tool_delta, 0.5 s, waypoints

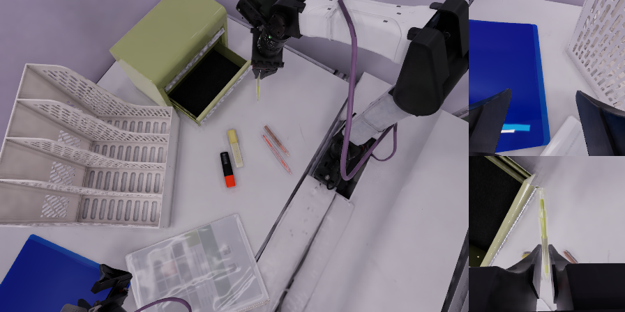R 63 616 398, -13 95 27, 99 14 -2, 10. L -336 641 -142, -84 19 50, 49 -12 87, 87. Camera 736, -1 97 25, 100 1 0

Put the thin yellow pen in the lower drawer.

R499390496498512571490 L500500500500500500500
